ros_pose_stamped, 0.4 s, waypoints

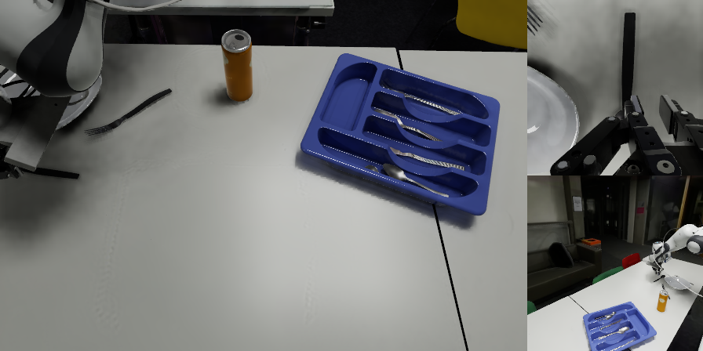R 639 -333 63, -2 -26 -96, 99 -13 1, 24. Camera 927 94 596, -45 1 -89, 0 100 1
pose: {position: {x: 0.6395, y: -0.3332, z: 0.0630}, orientation: {x: 0.745, y: 0.653, z: -0.096, w: 0.092}}
gripper: {position: 0.0241}

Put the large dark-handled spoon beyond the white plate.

pose: {position: {x: 0.6024, y: -0.3037, z: 0.1520}, orientation: {x: 0.748, y: 0.650, z: -0.106, w: 0.079}}
gripper: {position: 0.0243}
